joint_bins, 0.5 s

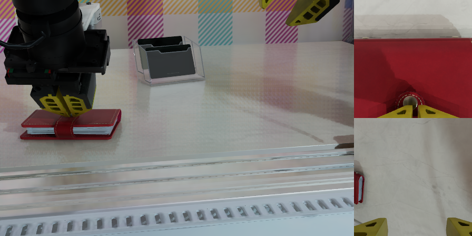R joints 15 65 44 -49 -28 21, 209 -166 130, 18 53 -83, 5 -85 -53, 39. L joints -75 79 32 -30 -28 -61, 135 101 35, 50 -7 -86, -17 -98 -2, 3. Camera -390 60 180, 94 -14 -30, -15 -99 -1

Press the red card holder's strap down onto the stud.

128 128 128 128 128 128 110 125 122 133 117 126 125 110
